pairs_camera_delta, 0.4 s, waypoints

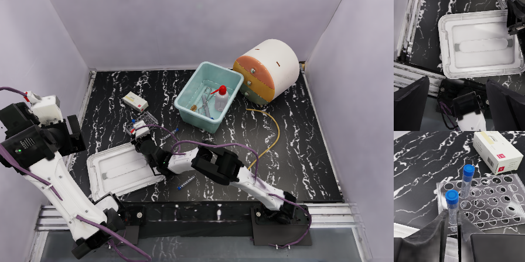R -260 8 1030, -57 -68 46, 82 -51 28, 11. L -372 42 702, -17 -13 98, 96 -25 13, 67. Camera 949, -1 -50 -86

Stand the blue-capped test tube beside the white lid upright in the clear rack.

R: position x=+0 y=+2 z=+1 grip=+25 | L: position x=+1 y=-1 z=+0 rotation rx=+0.7 ry=-0.6 rz=+0.3 grip=+1
